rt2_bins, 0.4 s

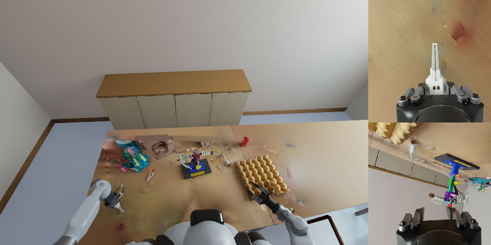R 347 -338 214, 78 61 -12, -62 74 -26, 47. L 314 513 72, 2 6 -100, -76 65 2, 38. Camera -54 53 1290, 66 -1 -75, -4 -100 -2

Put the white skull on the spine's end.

0 128 128 128 128 128 128 120 150 98 137 167 104 89 255
